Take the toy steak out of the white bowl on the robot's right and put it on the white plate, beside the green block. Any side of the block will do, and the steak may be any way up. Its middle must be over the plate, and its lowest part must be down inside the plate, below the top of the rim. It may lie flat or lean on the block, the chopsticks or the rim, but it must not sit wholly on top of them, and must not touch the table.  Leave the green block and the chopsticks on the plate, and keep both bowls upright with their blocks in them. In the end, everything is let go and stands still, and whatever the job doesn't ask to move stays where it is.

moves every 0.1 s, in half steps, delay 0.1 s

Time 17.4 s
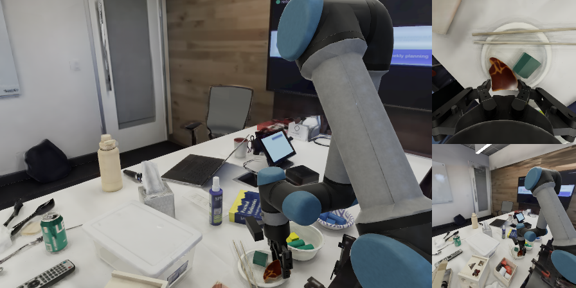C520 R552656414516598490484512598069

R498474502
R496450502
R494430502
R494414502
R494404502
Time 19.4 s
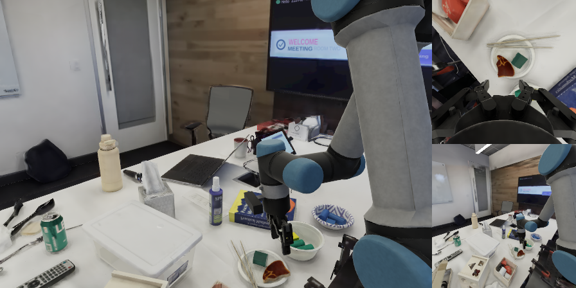C520 R550636415516598490484512598073

hold
hold
hold
hold
hold
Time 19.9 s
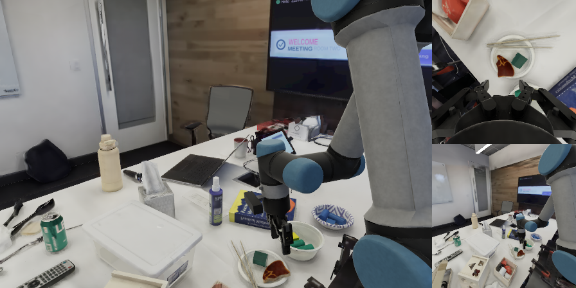C520 R550636415516598490484512598073

hold
hold
hold
hold
hold
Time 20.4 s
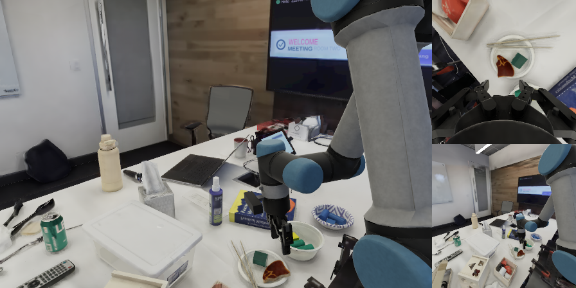C520 R550636415516598490484512598073

done
